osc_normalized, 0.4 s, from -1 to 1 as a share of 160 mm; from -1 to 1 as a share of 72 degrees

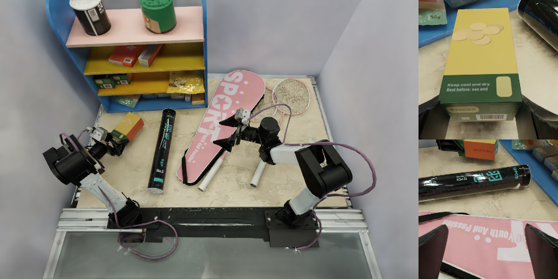R 306 -25 168, 27 96 -1, 96 -27 2, 85. L 341 412 62, 86 -49 -11, -50 -87 2, 64. Camera -166 10 954, 49 0 -87, 1 -100 0

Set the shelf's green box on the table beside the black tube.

[0.000, 0.000, 0.000, 0.000, 0.000, 0.000, -1.00, -0.004, -0.001, -0.067, 0.000, 0.000, 0.000, 0.47]
